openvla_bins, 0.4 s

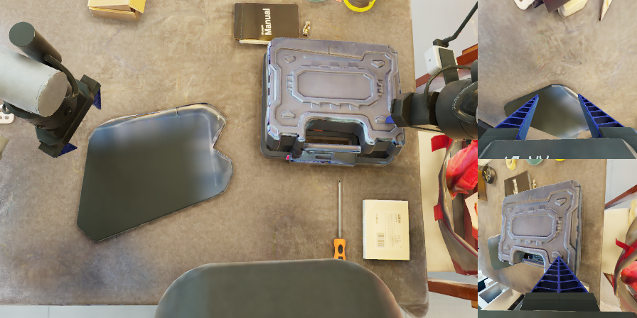R 268 -70 912, -36 -7 93, 92 10 37, 0. L -290 -62 968, 1 15 99, 49 -86 12, 85. Camera 1007, 0 -17 -99

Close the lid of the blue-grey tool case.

128 128 128 128 128 128 0 128 128 128 128 128 127 211
